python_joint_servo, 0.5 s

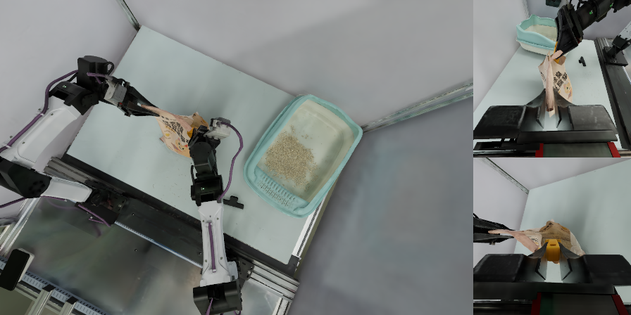R joints 35 100 77 -3 -1 37, 411 13 225, 73 53 -43, 26 -80 -55, 21. L joints 2 103 85 -35 76 51, 404 168 250, 19 -96 -19, -98 -20 0, 15. Camera 313 -176 907, 11 4 -99, 44 -90 1
right.servo_j([0.608, 1.737, 1.337, -0.044, -0.018, 0.646])
right.gripper.move(0.021)
left.servo_j([0.037, 1.792, 1.482, -0.602, 1.327, 0.896])
left.gripper.move(0.015)

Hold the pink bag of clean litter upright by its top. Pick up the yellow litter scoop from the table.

right.servo_j([0.632, 1.736, 1.343, -0.068, 0.095, 0.686])
right.gripper.move(0.000)
left.gripper.move(0.000)
